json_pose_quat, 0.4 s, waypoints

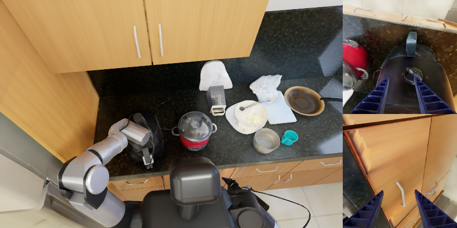R 221 -267 -97, 75 23 -62, -64 8 -76, 60. L 353 142 223, 16 -11 -98, -15 98 -14, 50. Camera -120 46 1192, 56 -3 -82, -10 -99 -3
{"right": {"position": [0.221, -0.267, -0.097], "rotation": [0.382, -0.645, 0.626, -0.213], "gripper": 0.060}, "left": {"position": [0.353, 0.142, 0.223], "rotation": [0.077, -0.079, 0.992, -0.064], "gripper": 0.050}}

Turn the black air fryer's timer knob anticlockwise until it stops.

{"right": {"position": [0.221, -0.267, -0.098]}, "left": {"position": [0.352, 0.145, 0.220], "rotation": [0.076, -0.078, 0.992, -0.062]}}
